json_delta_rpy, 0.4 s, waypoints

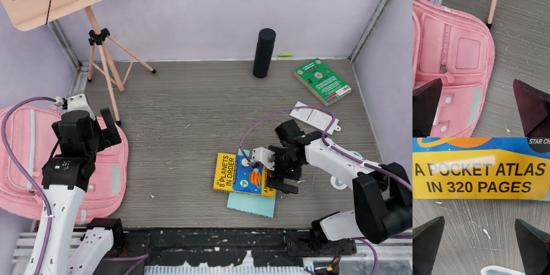R 202 -224 40, 5 22 -98, 99 -15 2, 86. L 256 337 242, 81 25 -54, 31 -95 2, 86. Camera -170 11 967, 49 2 -87, 0 -100 -2

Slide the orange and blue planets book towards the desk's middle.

{"right": {"position": {"x": -4.9, "y": 2.1, "z": -1.6}, "rotation": {"roll": 0.7, "pitch": 1.2, "yaw": 0.5}}, "left": {"position": {"x": 0.0, "y": 0.0, "z": 0.1}}}
